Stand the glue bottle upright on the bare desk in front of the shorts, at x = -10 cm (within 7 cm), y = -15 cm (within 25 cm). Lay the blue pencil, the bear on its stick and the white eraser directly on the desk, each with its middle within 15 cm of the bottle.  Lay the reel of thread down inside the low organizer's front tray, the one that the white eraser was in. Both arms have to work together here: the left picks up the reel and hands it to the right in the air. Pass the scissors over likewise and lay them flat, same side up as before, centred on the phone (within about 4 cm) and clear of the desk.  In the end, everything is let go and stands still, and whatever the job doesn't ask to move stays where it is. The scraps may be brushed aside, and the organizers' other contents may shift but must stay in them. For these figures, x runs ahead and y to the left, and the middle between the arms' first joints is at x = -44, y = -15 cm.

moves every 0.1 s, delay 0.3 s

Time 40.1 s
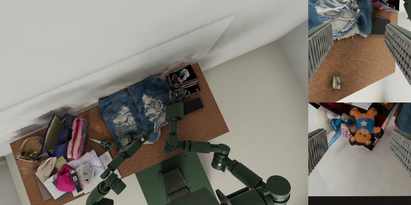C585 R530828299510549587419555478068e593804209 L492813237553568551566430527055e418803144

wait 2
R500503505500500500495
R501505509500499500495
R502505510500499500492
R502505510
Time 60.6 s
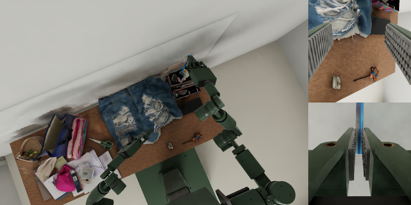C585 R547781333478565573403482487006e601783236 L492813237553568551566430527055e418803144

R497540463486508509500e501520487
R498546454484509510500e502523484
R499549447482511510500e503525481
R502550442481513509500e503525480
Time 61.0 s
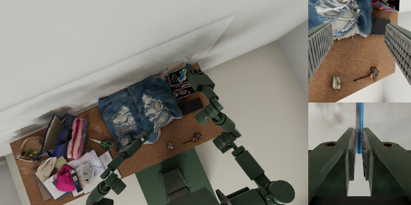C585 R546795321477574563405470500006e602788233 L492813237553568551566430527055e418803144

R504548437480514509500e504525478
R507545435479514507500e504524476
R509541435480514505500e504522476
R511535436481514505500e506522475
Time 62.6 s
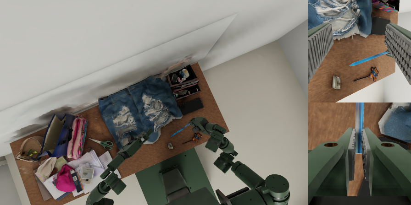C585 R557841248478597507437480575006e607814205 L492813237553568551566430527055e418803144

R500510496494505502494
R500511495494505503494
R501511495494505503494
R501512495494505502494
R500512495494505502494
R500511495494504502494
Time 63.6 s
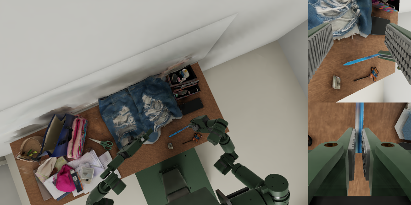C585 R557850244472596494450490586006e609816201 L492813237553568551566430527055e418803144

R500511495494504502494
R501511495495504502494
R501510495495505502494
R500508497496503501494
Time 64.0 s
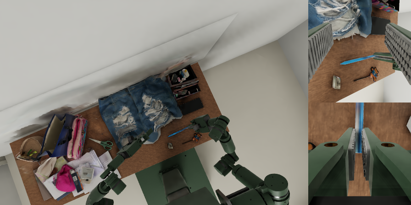C585 R557855242467594488456496590006e610818198 L492813237553568551566430527055e418803144

R500506499498501501494
R500505500
R500505500
R500503499500500500520
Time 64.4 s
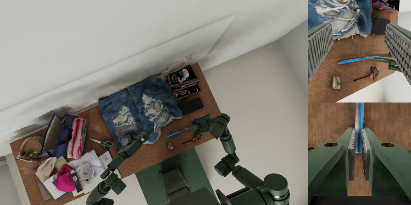C585 R557858241464592484461500592006e611819196 L492813237553568551566430527055e418803144

R501501499500500500520
R501500500500500500518
R500500500500500500506
hold
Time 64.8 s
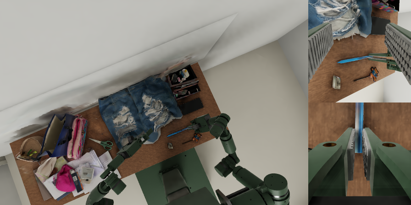C585 R557859241464592485461500592019e611819195 L492813237553568551566430527055e418803144

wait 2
R500495500
R500490500
R499488501
R499487501
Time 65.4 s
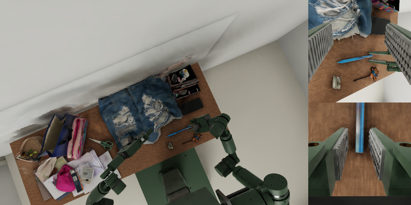C585 R558859241464592484461500592023e611819196 L492813237553568551566430527055e418803144

R500488502502497499521
R500489504504495498521
R499490507507492498515
R499491508509490497500
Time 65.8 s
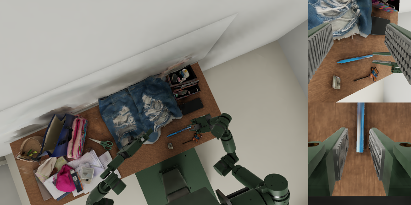C585 R558853241465593485459500591029e609818198 L492813237553568551566430527055e418803144

R500491508510489496500
R500491509510488496500
R500495506505494498500
R500499502
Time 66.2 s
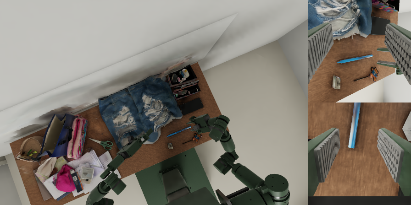C585 R557849244472596492446491583043e609816202 L492813237553568551566430527055e418803144

hold
hold
R499499502501499500500e500500500
R498499506503497501500e500499501
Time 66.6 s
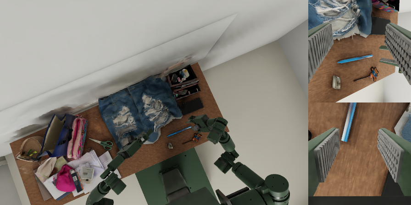C585 R557848245474596495441488580043e609815204 L492813237553568551566430527055e418803144

R497499511504495501500e501499502
R496498516506493501500e501498505
R495497522509491501500e501498505
R495497527510489501500e501497506
R494496530512488501500e501497507
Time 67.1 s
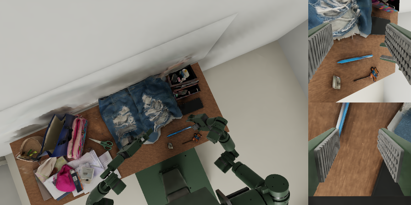C585 R556847250473596499435482574043e609815205 L492813237553568551566430527055e418803144

R494494533514486500500e501497508
R495493536514485498500e501495510
R496491539515484498500e501495510
R496489541517483497500e502496509
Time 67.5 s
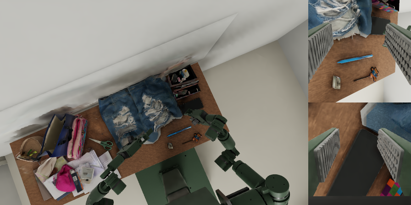C585 R553846263471595512422469555043e610814208 L492813237553568551566430527055e418803144

R497488542518483496500e502495509
R498487541517483495500e502495509
R499485540517484493500e501494510
R500483540518484492500e501494509
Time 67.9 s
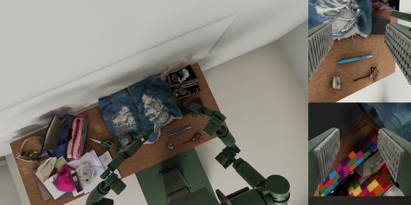C585 R551841281470591528410463523043e610811212 L492813237553568551566430527055e418803144

R501483539517484492500e502495509
R501483536516485491500e502495509
R501483533515487491500e501495508
R502483530513488492500e501495507
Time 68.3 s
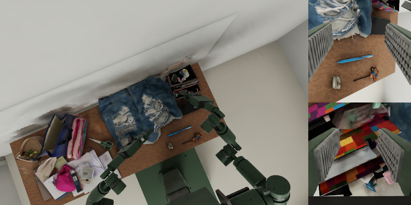C585 R551834299471585544404472490043e611809216 L492813237553568551566430527055e418803144

R502484526512489492500e501496506
R502486522510491492500e501496505
R502489517508494494500e501497504
R501492512506496496500e501499502
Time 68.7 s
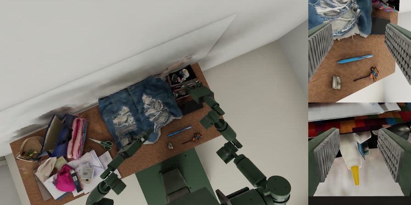C585 R552826314472577557407492465043e612807219 L492813237553568551566430527055e418803144

R500496506503497497500e500499502
R500498502e500499501
hold
hold
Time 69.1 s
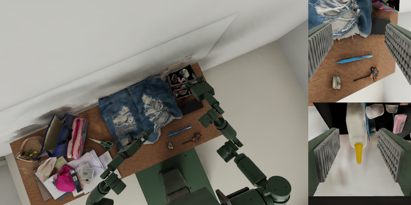C585 R552823318473574561409500459043e612806220 L492813237553568551566430527055e418803144

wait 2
R498504504
R497508507
R497509507
R496509507
R496509508
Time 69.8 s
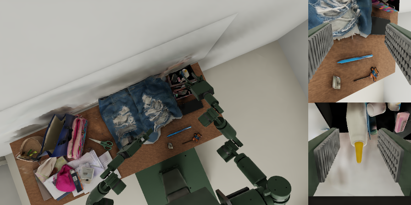C585 R552825320473574561409500459043e612806220 L492813237553568551566430527055e418803144

R496509508
R497509507
R497509507
R496509507
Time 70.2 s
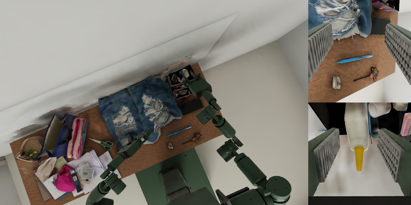C585 R550829323473574561409500459043e612806221 L492813237553568551566430527055e418803144

R496508506
R497507505
R498506505
R499503503500500500494
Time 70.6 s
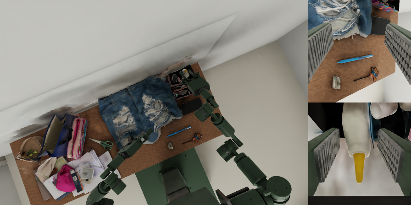C585 R548833326473574561409500459043e611805221 L492813237553568551566430527055e418803144

R500500500500500500494
R500500500500500500488
R500500500500500500488
R500500500500500500488
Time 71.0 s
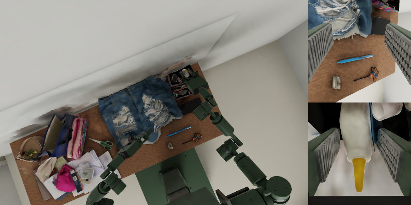C585 R548834328473574561409500459037e611805221 L492813237553568551566430527055e418803144

R500500500500500500488
R500500500500500500494
R500500500500500500488
R500500500500500500494
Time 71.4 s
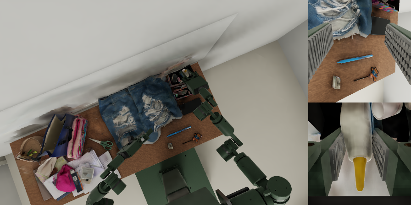C585 R548834328473574561409500459027e611805221 L492813237553568551566430527055e418803144

R500500500500500500494
R500494500500500500494
R500489500500500500504
R499486500
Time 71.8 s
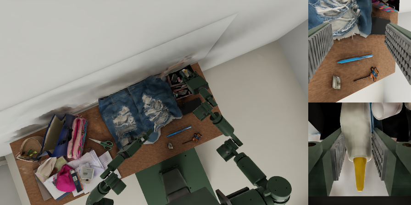C585 R548834328473574561409501459026e611805222 L492813237553568551566430527055e418803144

R499486500
R499486500
R500486500
R500486501
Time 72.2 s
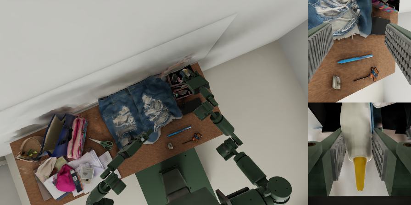C585 R548829327473574561409501459026e610803223 L492813237553568551566430527055e418803144

R499486501
R499486500
R500486500
R500486500
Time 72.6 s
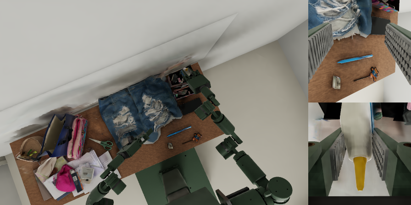C585 R548823327473574561409501459027e609801226 L492813237553568551566430527055e418803144

R499486501
R499485501
R500486500
R499486500
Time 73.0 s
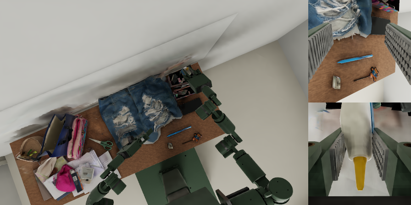C585 R548817328473574561409501459027e608798227 L492813237553568551566430527055e418803144

R499486500
R500486500
R500486501
R499486500
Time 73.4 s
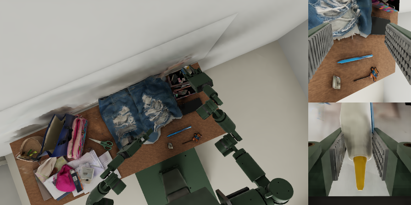C585 R548812327473574561409501459027e607795230 L492813237553568551566430527055e418803144

R499486499
R499487498500497501500
R499488496500495501500
R500489494500494500500
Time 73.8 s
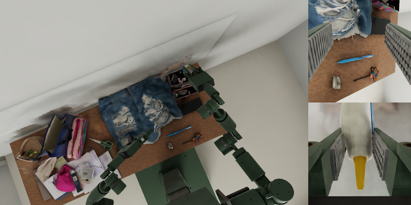C585 R548805327472574561409500458027e606792232 L492813237553568551566430527055e418803144

R499489492500492500500
R499489491501492500500
R499490491501492500500
R499491491500491500500
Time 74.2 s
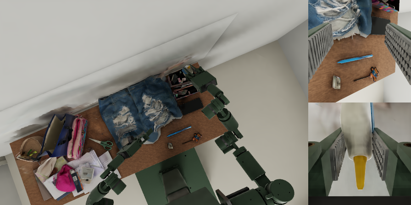C585 R547801324466575558414500450027e607791233 L492813237553568551566430527055e418803144

R499490491500491500500
R499490491500492500500
R499490492500492500500
R499489492500491500500
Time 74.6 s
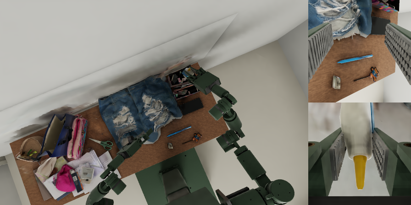C585 R547797320459574553421500438027e609790235 L492813237553568551566430527055e418803144

R499489491500491500500
R500494495500495501500
hold
hold
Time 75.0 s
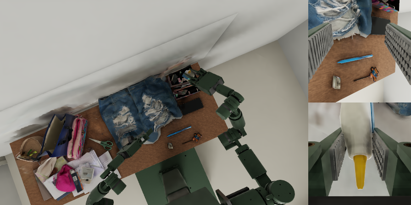C585 R546793316452575546430500428027e610788237 L492813237553568551566430527055e418803144

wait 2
R499503497501500499500e500503498
R497512487501498498500e500511492
R494524474501496496500e501520485
R491533461502493495500e503529477
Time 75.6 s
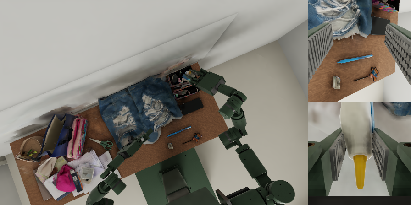C585 R546793315452574547431501428027e611790236 L492813237553568551566430527055e418803144

R489538447501491496500e504535469
R488541435501490496500e506537463
R488540426501488497500e508537457
R489536418499487498500e508535452
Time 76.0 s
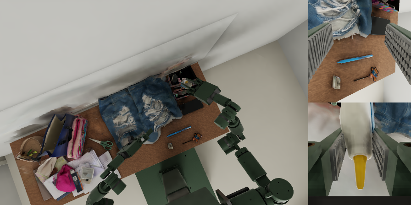C585 R543806298452576543439506421027e612800226 L492813237553568551566430527055e418803144

R492529414498488500500e509530450
R495520415498488502500e511526448
R498513420497489504500e510521450
R500506429497491505500e510515454
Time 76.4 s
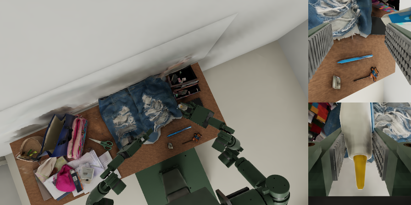C585 R538821263447577534455508411027e616814207 L492813237553568551566430527055e418803144

R502501441497493504500e508510462
R502499457497495503500e505506473
R501499476498497502500e503503484
R501500491e501501494
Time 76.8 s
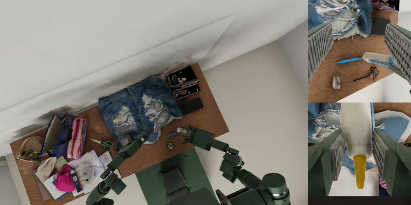C585 R538824232438575523468502405027e619822189 L492813237553568551566430527055e418803144

hold
hold
hold
hold
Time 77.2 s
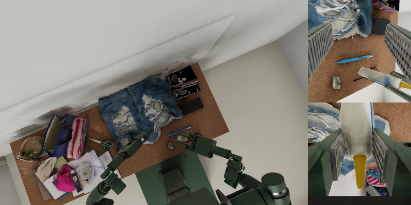C585 R538823226436574520470500404027e621823183 L492813237553568551566430527055e418803144

R500504498500493500490
R499509496500487500490
R500511497500486500490
R500511496500486500490
R500510496500486500490
R500510496500486500490
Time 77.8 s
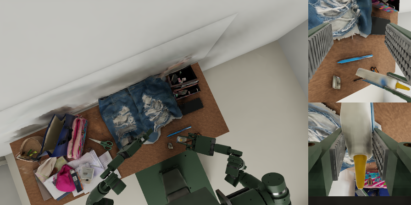C585 R538827224433574509487500401027e624823186 L492813237553568551566430527055e418803144

R501510497500487500490
R501509497500488500490
R500507499500493500490
R500505500
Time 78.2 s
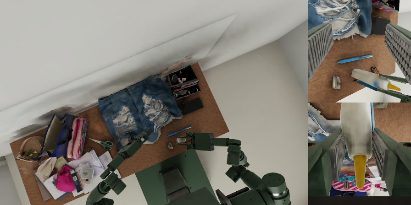C585 R538831222433574494509500400027e627823190 L492813237553568551566430527055e418803144

R500504499
R500504500
R500503500500499500526
R500501500500499500526
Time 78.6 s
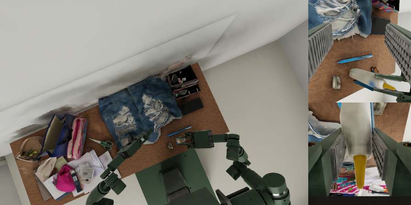C585 R538834221434574490515500401027e628823191 L492813237553568551566430527055e418803144

R500500500500500500521
R500500500500500500505
hold
hold
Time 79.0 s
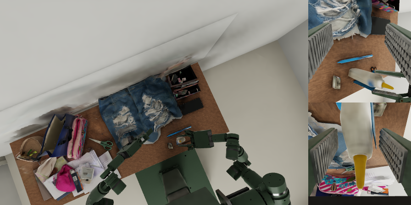C585 R538834221434574489516500401051e629823191 L492813237553568551566430527055e418803144

hold
R502495500
R504490500
R503488501
R503488501
R504488501
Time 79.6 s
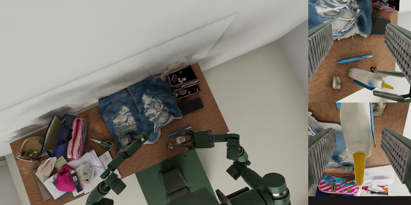C585 R539832221434574489516500401051e628822193 L492813237553568551566430527055e418803144

R504488501
R503488501
R503488501
R501488502501500498529
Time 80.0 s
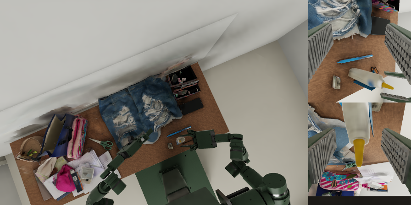C585 R541827222434574489516500401051e626821196 L492813237553568551566430527055e418803144

R499489502501499496529
R496490502502499493522
R494490502502499490506
R492490502502498489500
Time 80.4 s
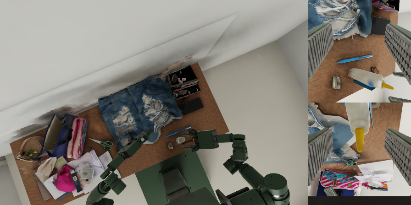C585 R541822222436576489517500401074e621818203 L492813237553568551566430527055e418803144

R491490503503498489500
R495494502502499494500
R498498501
hold
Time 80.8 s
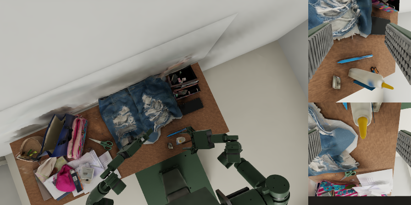C585 R539819223451586491519500402079e612811212 L492813237553568551566430527055e418803144

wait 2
L484514502495496503500e499499500
L440549505484485510500e496496502
L392578497473472518500e491493502
L364582474466465522500e489491504
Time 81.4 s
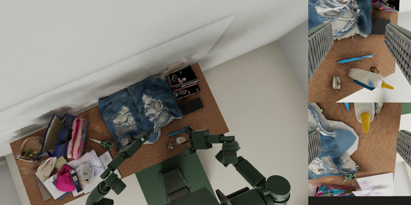C585 R538818223451587491519501402079e609809215 L488816237550571550566432531055e418802144

L365565451465464521500e490490504
L391540443470468518500e492491504
L436518459482480511500e495494502
L479505485494493504500e497498500
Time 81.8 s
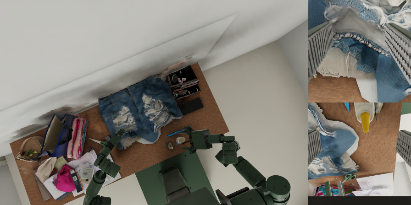C585 R538818223451587491519501402079e609809215 L433849225504598519550481585055e415800145

L497501498
hold
hold
hold
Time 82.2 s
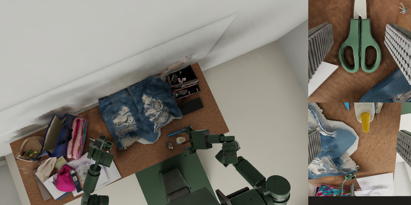C585 R538818223451587491519501402079e609809215 L417854215492600503535500594055e413798146

L500504501500500500495
L500509502500500500495
L500511500500500500495
L499511500
L499509500
L499508499
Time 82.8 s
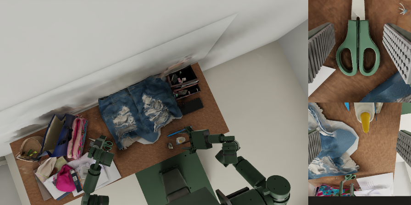C585 R538818223451587491519501402079e609809215 L417857216492600503535500594051e413798146

L500507499
L500505500
L500502500500500500495
L500500500500500500495
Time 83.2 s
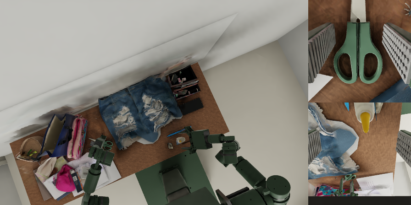C585 R538818223451587491519501402079e609809215 L417860216492600503535500594051e413799145

L500500500500500500491
L500500500500500500491
L500500500500500500491
L500500500500500500491
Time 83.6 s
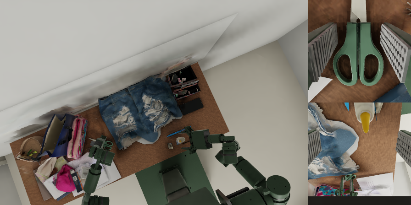C585 R538818223451587491519501402079e609809215 L417861216492600503535500594045e413800144

L500500500500500500495
L500500500500500500495
L500495500500500500495
L500489500500500500505
